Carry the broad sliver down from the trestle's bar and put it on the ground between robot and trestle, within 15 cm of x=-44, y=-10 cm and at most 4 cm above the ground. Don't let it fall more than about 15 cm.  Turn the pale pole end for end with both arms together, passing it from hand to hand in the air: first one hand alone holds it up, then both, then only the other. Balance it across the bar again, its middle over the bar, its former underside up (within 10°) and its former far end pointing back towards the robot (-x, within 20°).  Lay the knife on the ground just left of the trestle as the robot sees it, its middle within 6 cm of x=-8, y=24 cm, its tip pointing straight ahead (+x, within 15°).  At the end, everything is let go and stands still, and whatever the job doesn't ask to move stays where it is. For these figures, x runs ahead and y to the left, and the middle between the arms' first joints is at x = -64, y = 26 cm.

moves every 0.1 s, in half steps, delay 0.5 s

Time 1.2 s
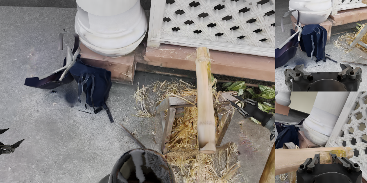C562 R610739370432526569558461572026e637731230 L362754326542560568585500448097e379723201

R490498501496496492500
R500506500
R502504500
hold
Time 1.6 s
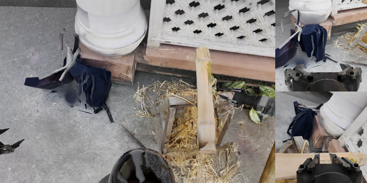C562 R596735374435553555534456583026e644707242 L362754326542560568585500448097e379723201

hold
hold
R484510499492504494500
R466520498485508491500
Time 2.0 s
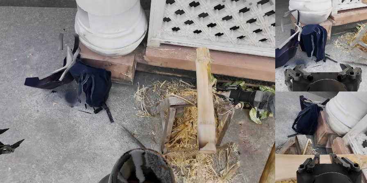C562 R594735374437559551529457585026e644698245 L362754326542560568585500448097e379723201

R436532496475510485500
R424544494467514482500
R419552493465514478500
R424556494463514476500
R434562500463514476500
R444562505467514476500
